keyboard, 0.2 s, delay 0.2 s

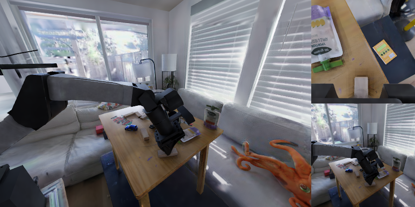R 35 335 325, 46 88 7, 15 0 -99, 22. Camera 355, -1 38 93, 100 3 0

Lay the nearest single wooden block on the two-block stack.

> a6 r24 w7 q7 l3 x22
